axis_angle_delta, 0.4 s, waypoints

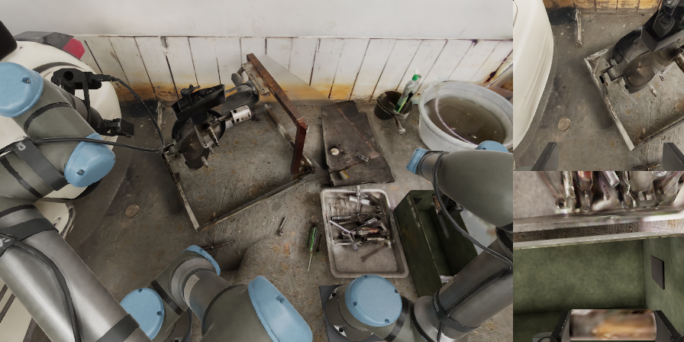R 331 -686 208, -1 0 -100, 99 -14 -1, 70. L 377 335 630, 51 1 -86, -3 -100 -3, 88. Camera -116 3 1162, 56 -3 -83, -6 -100 -1

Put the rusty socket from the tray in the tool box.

right position: -1.0 -3.5 -12.2; rotation: 0.00 0.00 1.00 4.6; gripper: 3.1
